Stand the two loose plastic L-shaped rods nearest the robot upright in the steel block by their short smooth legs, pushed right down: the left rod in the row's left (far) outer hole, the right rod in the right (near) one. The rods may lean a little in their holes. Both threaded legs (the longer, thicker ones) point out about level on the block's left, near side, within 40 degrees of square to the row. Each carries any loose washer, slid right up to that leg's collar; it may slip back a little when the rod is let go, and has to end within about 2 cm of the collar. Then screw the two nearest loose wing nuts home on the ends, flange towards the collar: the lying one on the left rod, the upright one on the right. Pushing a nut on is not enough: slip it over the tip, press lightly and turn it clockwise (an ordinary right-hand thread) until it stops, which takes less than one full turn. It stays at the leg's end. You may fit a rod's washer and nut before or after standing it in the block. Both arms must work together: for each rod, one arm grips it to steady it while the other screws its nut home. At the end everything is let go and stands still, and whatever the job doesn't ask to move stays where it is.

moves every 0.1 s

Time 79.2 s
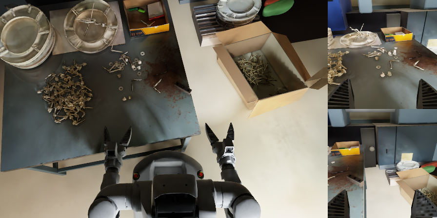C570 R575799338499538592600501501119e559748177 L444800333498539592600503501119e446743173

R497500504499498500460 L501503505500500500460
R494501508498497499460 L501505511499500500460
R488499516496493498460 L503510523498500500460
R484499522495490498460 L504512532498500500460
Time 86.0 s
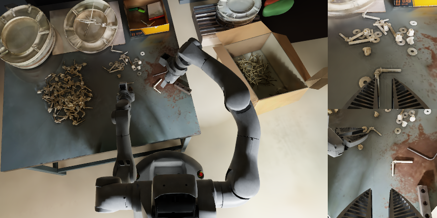C570 R504799396471596504561515578032e572711331 L445841410491571570599500512025e446791272

L494501495
L495501495500498499500
L497501496
L498502496
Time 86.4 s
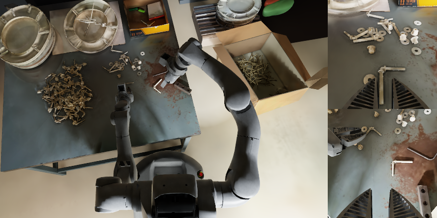C570 R504799396471596504561515578032e572711331 L443841409490571570599500514025e447791271

L496502496500499500500
L495502496500498500500
L498501498
hold
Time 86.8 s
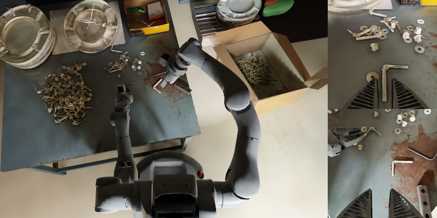C570 R504799396471596504561515578032e572711331 L442842407489571569599500516025e448792270

hold
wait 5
L500502501
L500504502
L500509503
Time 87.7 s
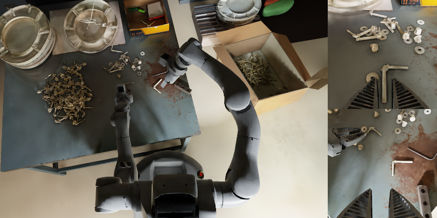C570 R504799396471596504561515578032e572711331 L442843408489571570599500516025e448792270

L499512504
L499510503
L499507503
L499506503
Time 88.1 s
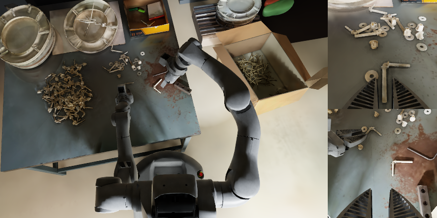C570 R504799396471596504561515578032e572711331 L441846409489571570599500516025e448792270

L500506502
L500505502
L500504502
L500504501
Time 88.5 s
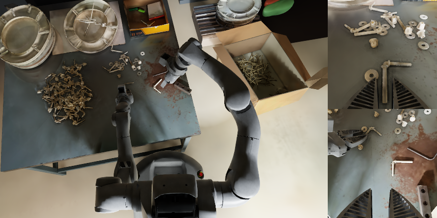C570 R504799396471596504561515578032e572711331 L441848409489571570599500516025e448792270

L500504501
L500504501
L501503500
hold
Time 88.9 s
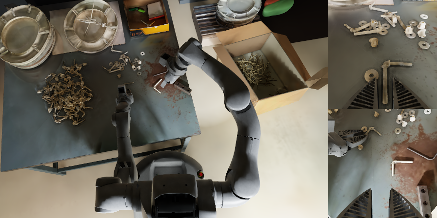C570 R504799396471596504561515578032e572711331 L441849410489571570599500516025e448792270

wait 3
L501501500
L500499500
L500499500500500500486
L500500500500499500486
Re499491500 L500500500500500500484
Re499491500 L500500500500500500491
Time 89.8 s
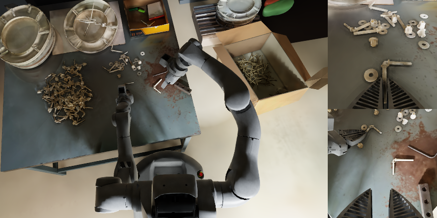C570 R505800395472596503561516578032e573710331 L441849410489571570599500516006e448792270

R498495504 L500500500500500500495
R498499500 L500500500500500500495
R501502499 L500500500500500500495
R501502499
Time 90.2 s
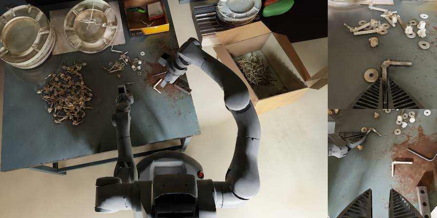C570 R504799396471596504561514578032e572709331 L441849410489571570599500516006e448792270

R501502499
L500495500
L500491500
L503481498500501501495
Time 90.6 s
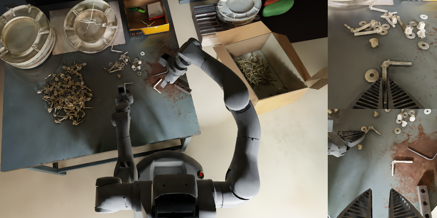C570 R504799396471596504561515578032e572709331 L441847409489571570599500516006e447792270

L506473496501502502495
Re499491499 L512471489503506503495
Re499489499 L515475482504508505495
R499495503 L511487483502506504495
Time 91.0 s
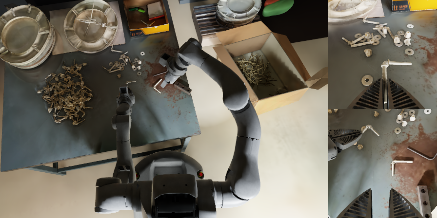C570 R504799396471596504561515578032e572707331 L446836405491567573600503509006e445793265

L514491480503507505495
R502501500 L520489476504510506495
R502502499 L520491476504510506495
L518491476504510506495
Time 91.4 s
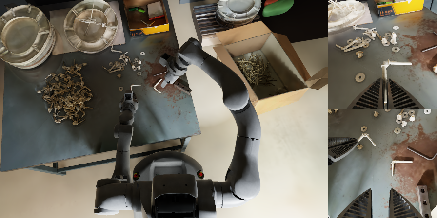C570 R504799396472596504561515578032e572706331 L454832397496563578599510497006e440793255

Re498491499 L522489474505511507495
Re498491499 L520490475505510507495
R496496499502499500500 L521492474505510507495
R496500494502498499500 L522491473506511507495
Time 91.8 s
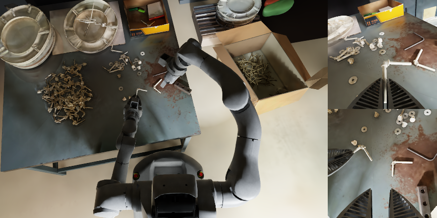C570 R503799395472596505560513579032e573704331 L463827388502557582597520484006e434792244

R498501492 L521492475505510506495
R494501487505497498500 L521493475505509507495
R491502481508495497500 L524491474506510508495
R492502479507495497500e515483495 L522492475506509507495
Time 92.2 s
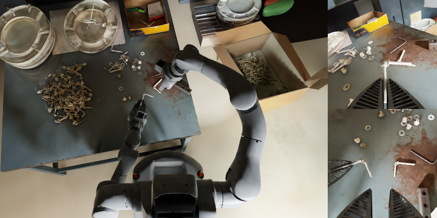C570 R500799390475596512556505583032e578701330 L472823379508550586591531474006e427788235

R491508476508495496500e511486496 L519494477506508506495
R489513473510493494500 L519494478505508506495
R490514473508494495500 L516495481504507505495
R491517479506496496500 L511496487503505504495
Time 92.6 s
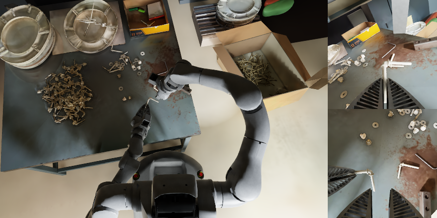C570 R496803382479595521549491587032e580698329 L478821372512546588586539468006e421784229

R493520483505497496500 L508497491502503503495
R495523483503497497500 L506497494501502502495
R499522484501498497500e498510502 L504498496
R501520489 L502499498
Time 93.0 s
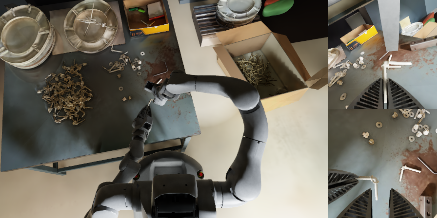C570 R492808378481594528544482588032e579700330 L480820370514545588584542466006e420783228

R501519492 L502500499
R503518494499500498500 L501499499
R504516497 Le496497500
R504515496
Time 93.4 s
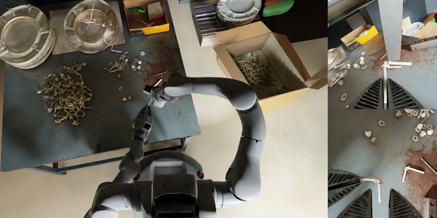C570 R491811377482594529543481588032e578703330 L480820370513545589584542466006e419783228

R505514496 L502501499
R505513498
R506513499
R505513498
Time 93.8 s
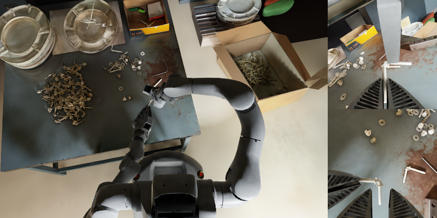C570 R490813377482594529543481588032e577704330 L480820369513545588584542466006e419783228

R506512497
R506510497
R506509497
R506508497
R506508496
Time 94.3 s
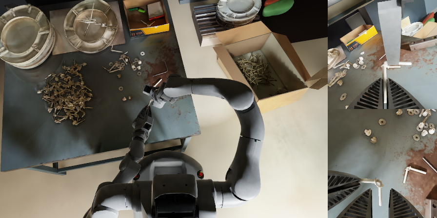C570 R491814378482594529543481588032e577704331 L480820369513545588584542466006e419783228

R506508496
R503504497
R502502498
R501501499
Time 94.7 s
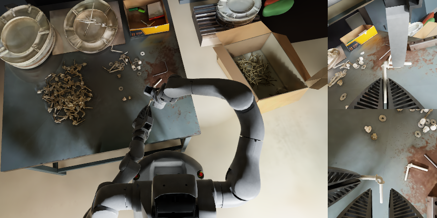C570 R492816377483595528543482588032e577705331 L480820369513545588584542466006e419783228

hold
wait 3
R500501501501500500500
R499503502
R498507502502499500500
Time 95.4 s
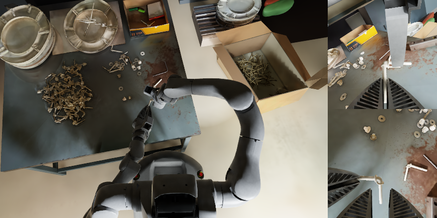C570 R492816377483594529544481588032e577705331 L480820369513545588584542466006e419783228

R497510502
R498510500
R498508501501499500500
R499507502
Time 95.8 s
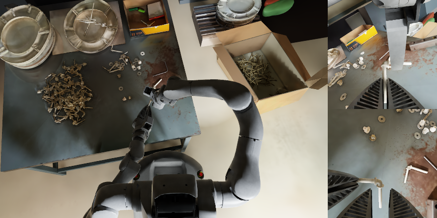C570 R491818378482594530543480588032e576706331 L480820369513545588584542466006e419783228

R499508501
R499508501
R499507501
R499506501
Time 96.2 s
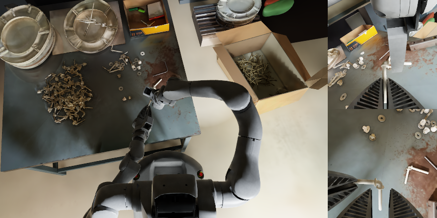C570 R490820379482594530543479588032e576708331 L480820369513545588584542466006e419783228

R500505500500500500467
R500503500500500500467
R500502500500499500485
R501502500500499499495
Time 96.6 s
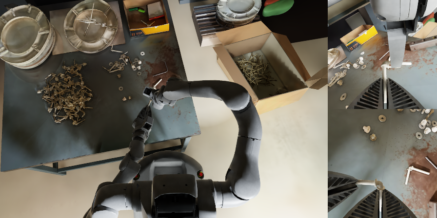C570 R490821379482594530542480588005e575708331 L480820370513545588584542466006e419783228

R501502500500500499495
R501502500500500500495
R502501500
hold
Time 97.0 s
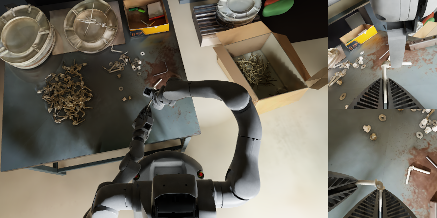C570 R490821379482594530543480588005e575708331 L481820369513545588584542466006e419783228

hold
hold
L500499500501500500530
L500499500501500500530
L499501500500500500522
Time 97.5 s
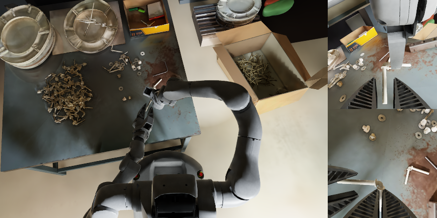C570 R490821379482594530542479588005e576708331 L481819370514544589584542466032e419783228

L498503499
L498503499
L499502499
L499502500
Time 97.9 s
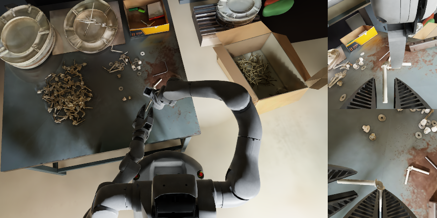C570 R490821379482594530542480588005e576708331 L481820369514544589584542466034e419783228

L498499495
L498496491
L498489480
L495485472
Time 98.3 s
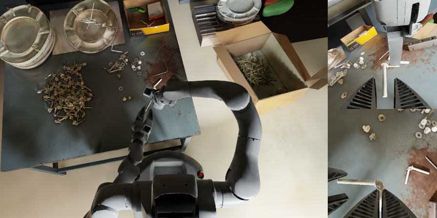C570 R490821379482594530542480588005e576708331 L480817364514544589584542466034e418781224

R500500501500501502495 L490485473499499499500
R500500502501502503495 L486488477497498498500
R501500506501505508495 L480495495494496496500
R502500508501506511495 L475501511492494495500
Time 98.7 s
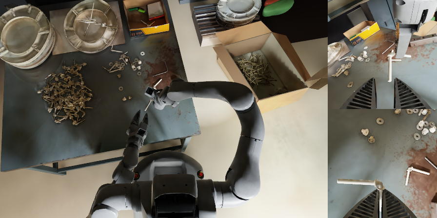C570 R490821380477592532547482586005e581710330 L472815359511549586587537467034e416777218

R504501507501505508495 L483498514495495496500
R503501506500505508495 L486497519496496496500
R502500508501505510495 L482501525495495495500
R503500509501506511495 L476501530494494495500
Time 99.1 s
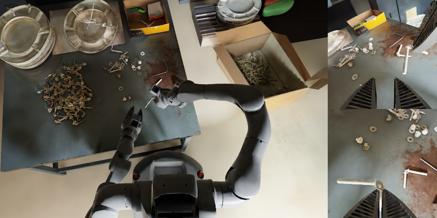C570 R491821383468588534555488583005e590714328 L464816366508556582591530471034e420783226

R502500504500504507495 L487499520496496497500
R502500505500505508495e519514492 L486499521496496497500
R502500507501506510495e524518489 L483503525494495495500
R503500508501507512495 L476502531494494495500
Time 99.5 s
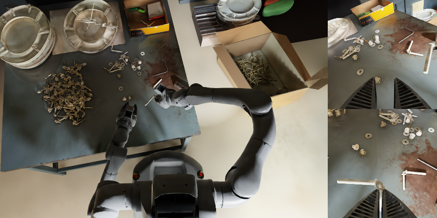C570 R492822385460584537561494579005e598719325 L456818374506562578594523475034e422787238

R501499505500504508495 L488498521497496496500
R501499506500504508495 L488502520499497496500
R500498505501503506495 L494502513496497498500
R501499505501504507495 L489502519494495498500e568523538
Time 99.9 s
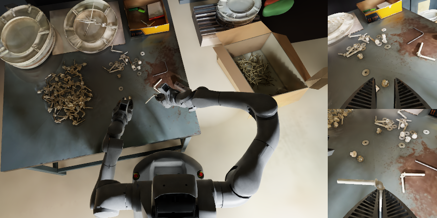C570 R493822387454579540565500576005e604723321 L450819381504563577596519479034e424788246

R501499507501505510495 L485505524491494496500e581524552
R503500508500506512495 L485512531488491493540e583519566
R505501507500507512495 L487516536486490492540e576510576
R504501508500507512495 L491519541485489491540e567500582
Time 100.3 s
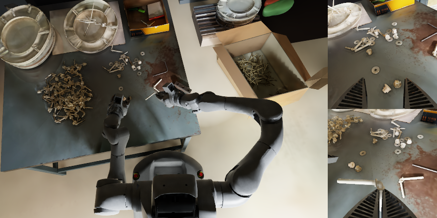C570 R493821390445571544570510570005e611729316 L441823388499569572598516486075e438792258

R504501507500506512495 L496521545485489490540e556491583
R504501507499505512495 L500520547487489490540e544484577
R505501508499505512495 L504513545492492492523e530480562
R505501507500503507495e507515489 L502503528497496497508
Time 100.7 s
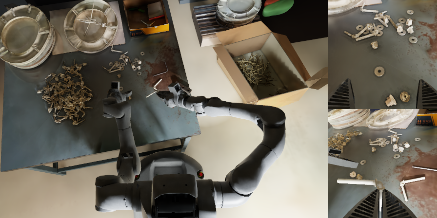C570 R494822392438563547572522566005e615735311 L438832401498580560600504498118e452788282

R505500508499503508495e506516488 L498506524497496498500
R504501509498503512495 L492515526495494497500
R506503509498504512495 L495514528495494497500
R506500511498504513495 L500511524497496498500e516484525
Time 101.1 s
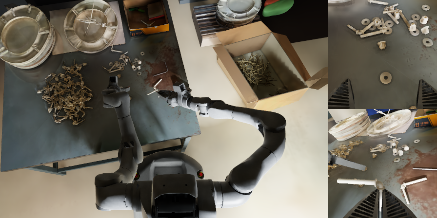C570 R495822394430554547569535563005e617741306 L433840409495584554600501507119e455782292

R505499512497504514495 L502511519499498498500e514488517
R507501511498504512495 L504508514499499499500
R506500511498504513495 L504505509
R506499513497504517495 L504504507
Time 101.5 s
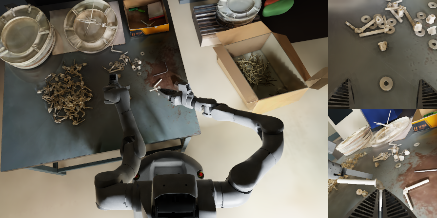C570 R496821398423542548564550558005e617747303 L433844412495585552600501509119e458779297

R506500513497504517495 L503503504
R505503510497504514495 L503499503
R504501508497503512495 L502498503
R502501506499502507495 L502498503
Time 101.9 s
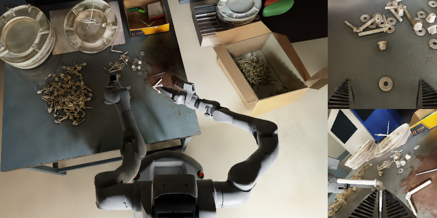C570 R498822401418529549555564554005e614754301 L433845413495585552600500509119e458779296

R502500506499502506495e494513495 L502498503
R502497507499502508495 L502498503
R504504505498502509495 L501498502
R502504503498501505495 L500498501
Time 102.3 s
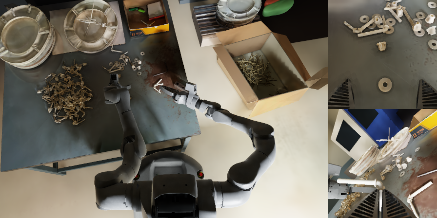C570 R499822402417522550549570551005e612759299 L433845413495585552600500509119e458779297

R501500504499501504495 L500499501
R501497505500501505495
R501499504500501503495
R501499503
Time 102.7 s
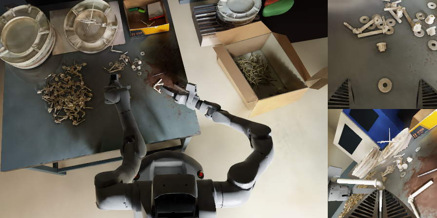C570 R499823403416519551547573551005e610761299 L433844413495585552600500508119e458779297

R501497504
R501497504
R501497504
R501497504
R501498503
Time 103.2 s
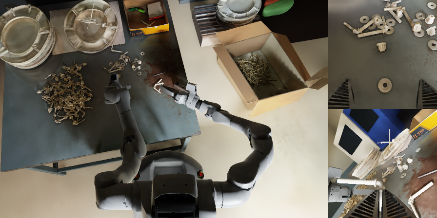C570 R499822403416518551547573551005e610761299 L433844413495585552600500508119e458779297

R501499502
hold
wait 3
L500502501
L501503502
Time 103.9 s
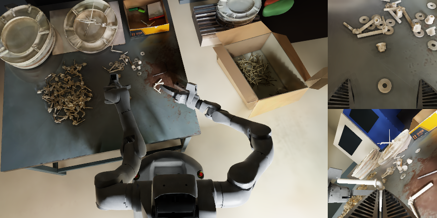C570 R499822404416518551547573551005e610761299 L433844414496585552600500508119e458779297

L500506502
L501507502
L501506501
L501506501
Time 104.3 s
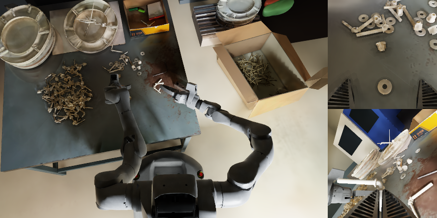C570 R499822404416518551547573551005e610761299 L433847414495585552600500508119e459779297

L501506500
L501506500
L501505500
L500504499e495502498
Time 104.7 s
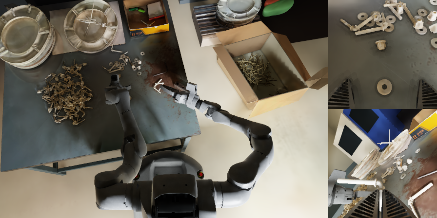C570 R499822404416518551547573551005e610761299 L433849415495585552600500508119e459779297

L500502499e494502498
L497504496
L498503497
L499502498
